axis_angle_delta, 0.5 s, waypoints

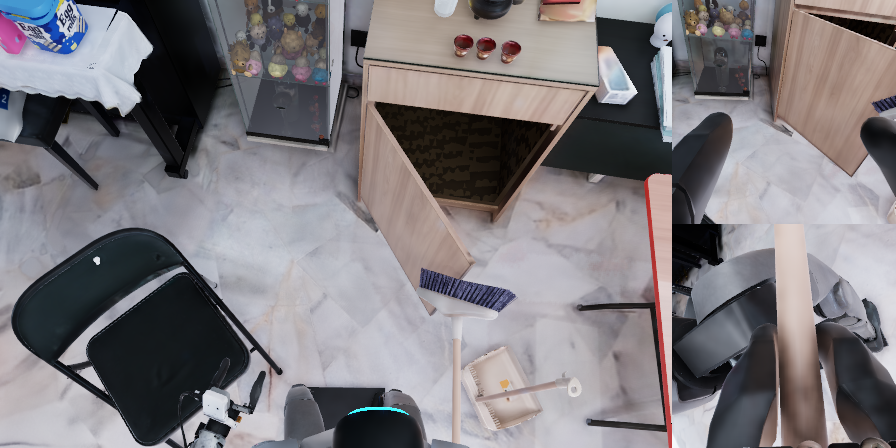R -93 -206 701, 73 29 -61, -23 -75 -62, 18. L 165 242 811, 91 -33 -23, -29 -94 18, 69. Camera 75 39 1869, 37 1 -93, 0 -100 -1

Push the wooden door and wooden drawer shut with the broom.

right position: 3.0 -1.5 -1.5; rotation: -0.16 -0.49 -0.86 5.8; gripper: 0.0
left position: 0.0 0.0 -0.1; rotation: 0.28 0.17 -0.94 0.2; gripper: 6.9
